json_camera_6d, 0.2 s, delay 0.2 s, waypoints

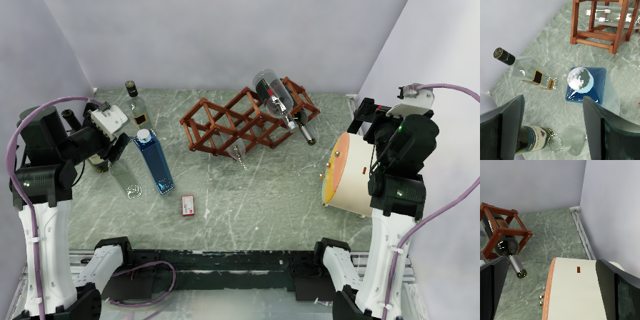R 332 -106 697, 21 -76 61, 97 21 -8, 87. L -290 -76 709, 48 -52 71, 67 74 9, 59. Camera 947, 4 -52 -85
{"right": {"position": [0.332, -0.106, 0.697], "rotation": [0.070, -0.613, -0.787, 0.975, 0.210, -0.077], "gripper": 0.087}, "left": {"position": [-0.290, -0.076, 0.709], "rotation": [0.570, -0.436, -0.697, 0.670, 0.737, 0.087], "gripper": 0.059}}

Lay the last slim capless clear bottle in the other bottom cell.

{"right": {"position": [0.332, -0.106, 0.697], "rotation": [0.072, -0.611, -0.788, 0.975, 0.209, -0.073], "gripper": 0.087}, "left": {"position": [-0.358, -0.002, 0.750], "rotation": [0.293, -0.714, -0.636, 0.852, 0.496, -0.164], "gripper": 0.058}}
